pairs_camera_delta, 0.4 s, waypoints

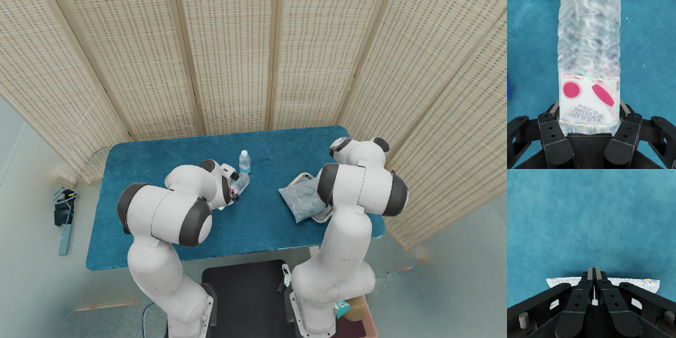R 447 35 1313, -12 39 91, 42 85 -31, 1. L -117 130 1273, 17 42 89, 83 43 -36, 60. Camera 1217, 1 -55 -84

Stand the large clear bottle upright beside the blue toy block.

R: position x=+0 y=+0 z=+0 grip=-1 | L: position x=-51 y=-38 z=-13 rotation rx=-9.7 ry=+1.5 rz=-22.1 grip=-40
